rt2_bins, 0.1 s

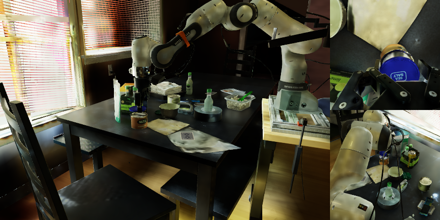R 689 303 95, -1 0 -100, -10 100 0, 78. Camera 200 1341 478, 32 -89 -32, -94 -34 0

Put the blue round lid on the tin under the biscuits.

0 128 128 125 128 128 128 86
